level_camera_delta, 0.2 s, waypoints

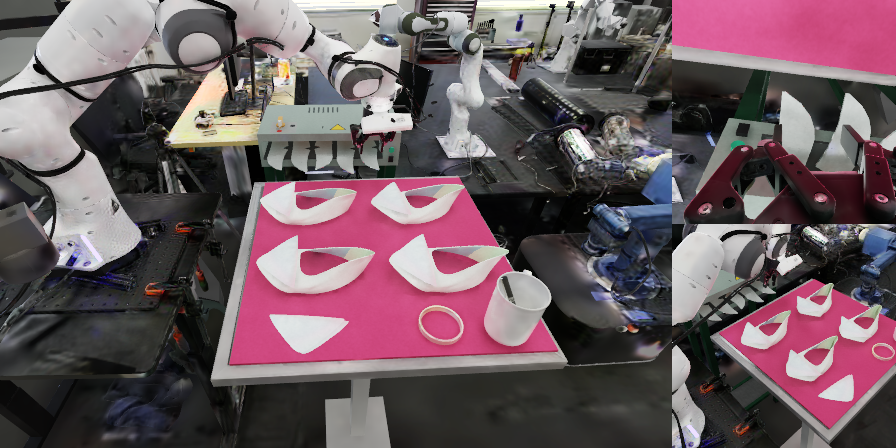R 106 542 1041, -3 97 24, -99 1 -17, 61. Camera 632, 0 63 78, 100 0 0

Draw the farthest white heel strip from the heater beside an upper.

R509524509501500497501
